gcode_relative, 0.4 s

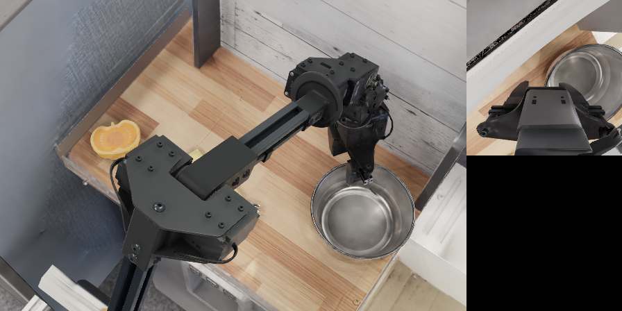R 367 -50 55, -9 -15 -98, -56 -81 18, 35. Camera 6 -155 839, 33 25 -91, 60 -80 0

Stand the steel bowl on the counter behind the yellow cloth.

G91 G1 X0.0 Y-1.7 Z-11.0 A0.0 B-0.1 C0.0 S34.6
